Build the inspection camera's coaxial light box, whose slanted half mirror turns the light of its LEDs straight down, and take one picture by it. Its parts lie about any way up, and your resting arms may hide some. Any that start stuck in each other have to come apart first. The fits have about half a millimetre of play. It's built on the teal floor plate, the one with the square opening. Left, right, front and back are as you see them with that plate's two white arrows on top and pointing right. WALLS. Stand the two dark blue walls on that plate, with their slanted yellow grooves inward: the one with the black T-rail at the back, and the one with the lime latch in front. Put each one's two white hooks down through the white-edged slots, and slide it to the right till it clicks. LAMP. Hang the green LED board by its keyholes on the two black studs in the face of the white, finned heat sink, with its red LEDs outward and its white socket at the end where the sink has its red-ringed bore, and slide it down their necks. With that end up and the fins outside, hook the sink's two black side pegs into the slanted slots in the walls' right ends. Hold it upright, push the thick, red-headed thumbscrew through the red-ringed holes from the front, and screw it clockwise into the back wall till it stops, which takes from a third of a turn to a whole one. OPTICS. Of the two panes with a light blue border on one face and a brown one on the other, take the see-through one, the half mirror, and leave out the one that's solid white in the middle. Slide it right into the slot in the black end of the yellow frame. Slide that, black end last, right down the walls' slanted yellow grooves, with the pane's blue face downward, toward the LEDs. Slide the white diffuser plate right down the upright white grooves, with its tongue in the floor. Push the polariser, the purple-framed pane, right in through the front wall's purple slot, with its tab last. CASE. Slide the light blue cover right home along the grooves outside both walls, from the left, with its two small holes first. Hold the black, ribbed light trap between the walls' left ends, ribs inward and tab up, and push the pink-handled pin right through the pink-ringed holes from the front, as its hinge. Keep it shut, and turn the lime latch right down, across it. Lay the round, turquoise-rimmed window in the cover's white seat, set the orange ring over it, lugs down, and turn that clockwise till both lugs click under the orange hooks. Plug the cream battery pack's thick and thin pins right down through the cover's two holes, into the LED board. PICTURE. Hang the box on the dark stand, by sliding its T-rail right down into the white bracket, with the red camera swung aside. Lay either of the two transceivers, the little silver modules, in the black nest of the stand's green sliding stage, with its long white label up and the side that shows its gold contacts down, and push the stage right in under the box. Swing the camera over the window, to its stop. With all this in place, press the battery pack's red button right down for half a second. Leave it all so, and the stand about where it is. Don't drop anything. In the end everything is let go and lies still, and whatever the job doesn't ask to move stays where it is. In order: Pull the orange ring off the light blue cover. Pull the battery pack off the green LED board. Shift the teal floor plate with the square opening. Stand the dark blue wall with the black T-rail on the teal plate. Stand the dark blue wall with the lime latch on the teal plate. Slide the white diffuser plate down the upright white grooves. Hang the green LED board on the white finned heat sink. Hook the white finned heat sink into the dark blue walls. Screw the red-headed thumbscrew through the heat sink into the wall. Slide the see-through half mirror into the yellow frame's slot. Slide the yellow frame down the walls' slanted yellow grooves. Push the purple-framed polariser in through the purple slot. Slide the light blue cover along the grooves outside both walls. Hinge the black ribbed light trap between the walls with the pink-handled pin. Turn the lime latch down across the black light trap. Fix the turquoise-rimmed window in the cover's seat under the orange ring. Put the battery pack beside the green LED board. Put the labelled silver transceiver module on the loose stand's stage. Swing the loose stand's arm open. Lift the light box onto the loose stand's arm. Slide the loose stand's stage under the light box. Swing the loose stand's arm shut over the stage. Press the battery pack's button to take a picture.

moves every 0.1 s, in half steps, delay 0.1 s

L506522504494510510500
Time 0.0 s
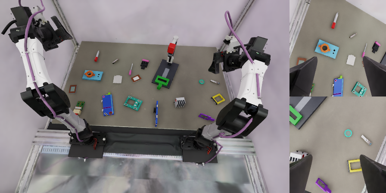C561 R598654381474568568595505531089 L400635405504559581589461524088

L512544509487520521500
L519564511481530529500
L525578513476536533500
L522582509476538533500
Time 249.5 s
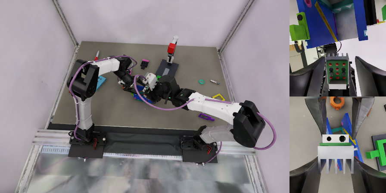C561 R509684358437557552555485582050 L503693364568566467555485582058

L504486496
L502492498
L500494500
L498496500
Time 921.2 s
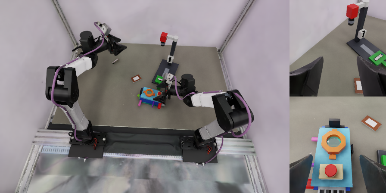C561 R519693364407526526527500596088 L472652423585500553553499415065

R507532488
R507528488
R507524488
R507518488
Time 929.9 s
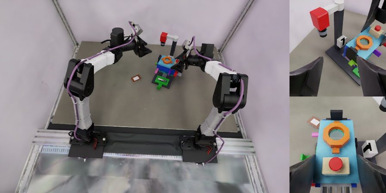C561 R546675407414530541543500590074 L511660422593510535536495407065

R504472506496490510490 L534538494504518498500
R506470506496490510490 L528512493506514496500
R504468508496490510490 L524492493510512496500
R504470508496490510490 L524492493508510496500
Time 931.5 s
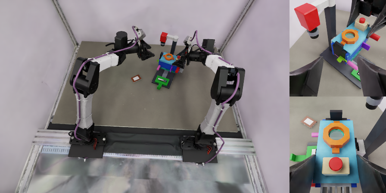C561 R550676415413530539542503591074 L515665421596509527528496404065

R498474492502494506490
R496486492
R494494492
R492496492
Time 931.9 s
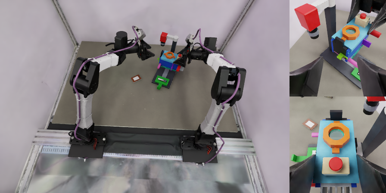C561 R551673415412528539541502591074 L515665421596509527528496404065

R494496492
R494496494
R494498494
R496498494
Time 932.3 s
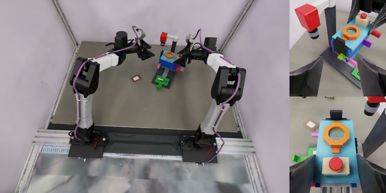C561 R551673415412527538540502592074 L515665421596509527528496404065

R498498496
R500498496
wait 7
R502492496500500498490
R502488496502500496490
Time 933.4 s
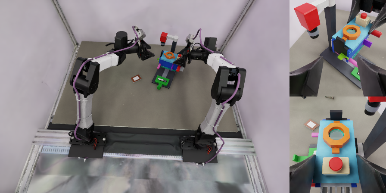C561 R551673414412527538540503592074 L515665421596509527528496404065

R502488496
R502490500
R504490506506500496490
R504492508506500496490
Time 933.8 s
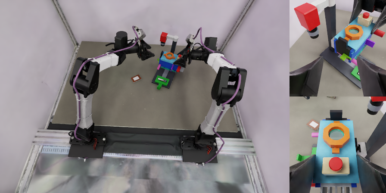C561 R550672413411528537540505592074 L515665421596509527528496404065

R502494508508500496490
R502492510508500496490
R503490512508500496490
R504492510506502498490
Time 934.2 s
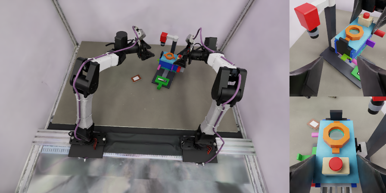C561 R550672413411528537539504592074 L515665421596509527528496404065

R504496508
R502504504
R500506504
R500506502
R502506504
R502506502
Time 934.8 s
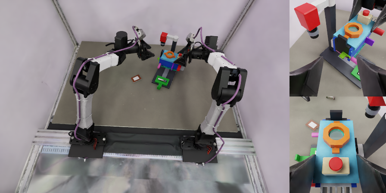C561 R551670414412528538539501592074 L515665421596509527528496404065

R502508502
R502508500
R500508498
R500508496
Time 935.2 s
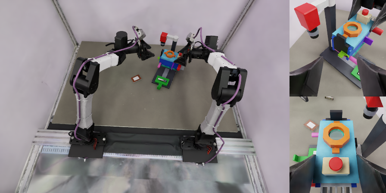C561 R551670414412528538540500592074 L515665421596509527528496404065

R500508496
R502510500
R502510502
R502508506
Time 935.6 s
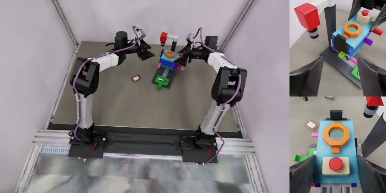C561 R551671414412528538540501592074 L515665421596509527528496404065

R502510508
R502510510
R503510514
R501510514
R501510512
R501510512
R501510512
R501510512
R501510512
R500508510
R500506504
hold
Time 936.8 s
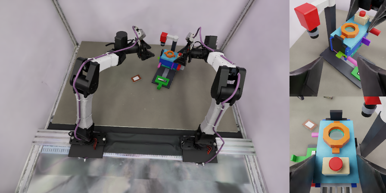C561 R551672416412528538540502592074 L515665421596509527528496404065

hold
R500498496
R498498496
hold
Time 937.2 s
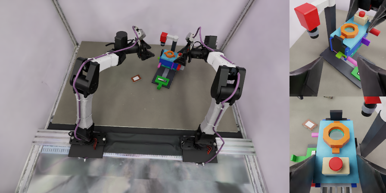C561 R551672416412528538540502592074 L515665421596509527528496404065

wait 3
R502498500
R504500502
R504500502
hold
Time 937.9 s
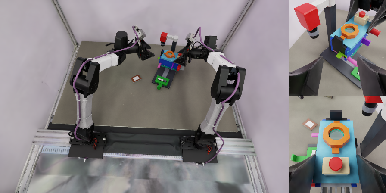C561 R551672416412528538540502592074 L515665421596509527528496404065

hold
hold
hold
hold
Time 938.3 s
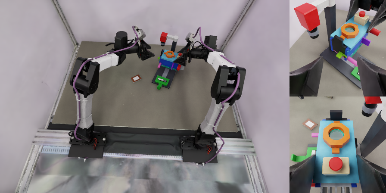C561 R551672416412528538540501592074 L515665421596509527528496404065

hold
hold
hold
hold
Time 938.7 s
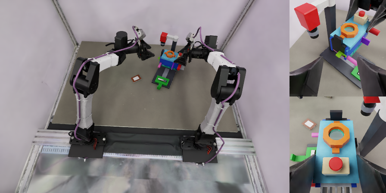C561 R552672416412528538540502591074 L515665421596509527528496404065

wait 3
R500504498
R500508500
R500508500
R500508500
R500506500
R500504498
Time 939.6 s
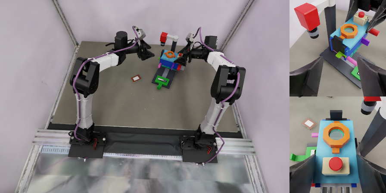C561 R552673417412529538540502591074 L515665421596509527528496404065

hold
hold
hold
R498504498
R500506498
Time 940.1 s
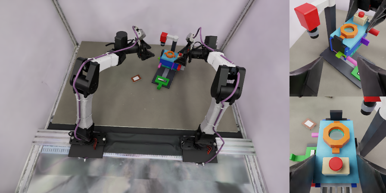C561 R552673417412528538540501592074 L515665421596509527528496404065

R500506498
R500508496
R500506496
R500506496
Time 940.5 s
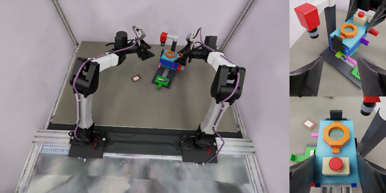C561 R552673417412528538540502592074 L515665421596509527528496404065

hold
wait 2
R500504500
R500508500
R500508500
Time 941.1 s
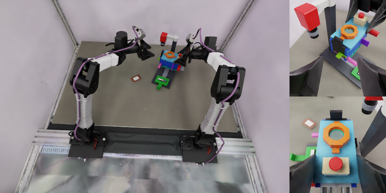C561 R552674416412528538540502592074 L515665421596509527528496404065

R500508500
R500508500
R500510500
R500510500
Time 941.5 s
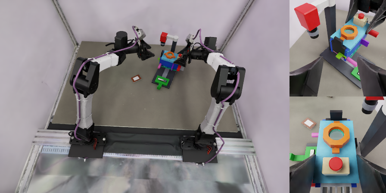C561 R552674416412528538540501592074 L515665421596509527528496404065

R500508500
R500508500
R500508500
R500508500
R500506500
R500506500
R500506500
R500506500
R500506498
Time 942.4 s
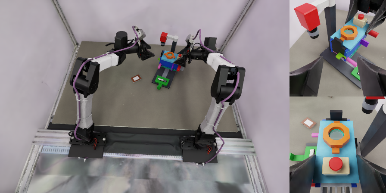C561 R552675416412528538540501592074 L515665421596509527528496404065

R500502498
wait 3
R500502500498502496490
R498504502498502494490
R498506502496502492490
R496506504494502490490
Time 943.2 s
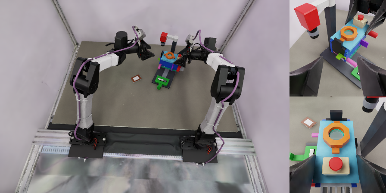C561 R551675416412528537539500592074 L515665421596509527528496404065

R500512504494504490490
R502518506494504492490
R504524506494504492490
R504530506494506494490
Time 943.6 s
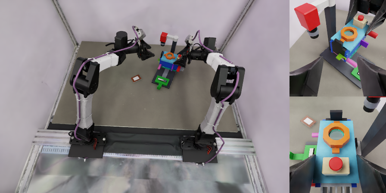C561 R551676416412529537539500592074 L515665421596509527528496404065

R504534506494506494490
R504536504494506494490
R504532504494506494490
R504536504494506494490
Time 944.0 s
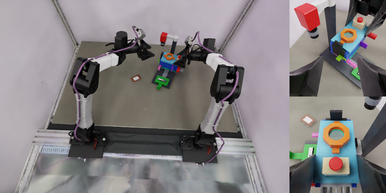C561 R551678416412529537539500592074 L515665421596509527528496404065

R504538504494506494490
R504538504494506494490
R504542504494506496490
R504546504492506496490
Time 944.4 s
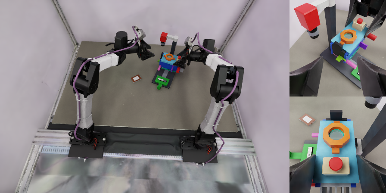C561 R551679416412529537539499592074 L515665421596509527528496404065

R504544504492506496490
R504540504490506496490
R504538504490506496490
R504538504490506496490
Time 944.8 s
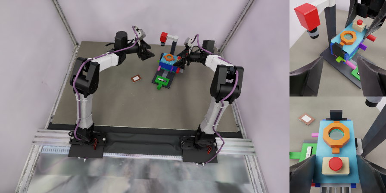C561 R551680416412528538539498592074 L515665421596509527528496404065

R502536504490504496490
R502536504490504494490
R504532504490506494490
R504526502492506494490
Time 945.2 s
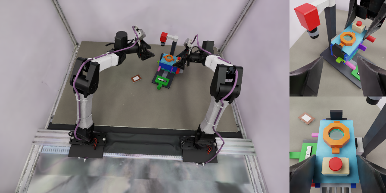C561 R551683417412529537539501592074 L515665421596509527528496404065

R504512502496504496490
R504506500498504496490
R504506500498504496490
R504506500498504496490
R504506500498504496490
R504506500498504496490
R502506500
R502504500
R502504500
R502504500
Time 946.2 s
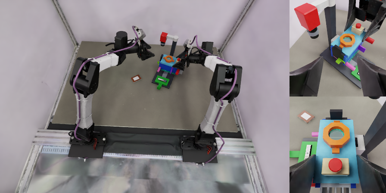C561 R551683417412530537539501592074 L515665421596509527528496404065

R502504500
R504504500
R504504500
R502504500
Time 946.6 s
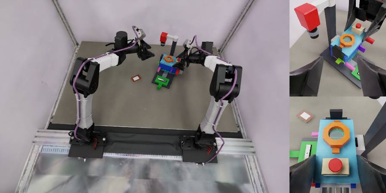C561 R551683417412530538540500592074 L515665421596509527528496404065

R506504498
R508504498
R510504498
R510504496
R508504496498498502490
R508502494
R508502494
R508502494
R508502494
R508502494
R508502494
R508502496
R506500496
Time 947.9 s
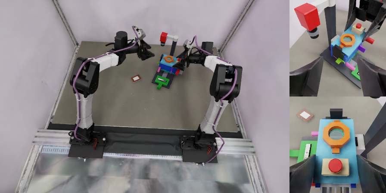C561 R552684416412530537539500592074 L515665421596509527528496404065

R504500498
R504500500
R504500500
R504500500
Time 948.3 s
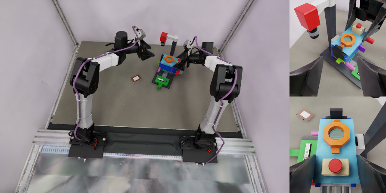C561 R552684416412531537539499592074 L515665421596509527528496404065

hold
hold
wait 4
R504500500498500502514
R504500500498500502514
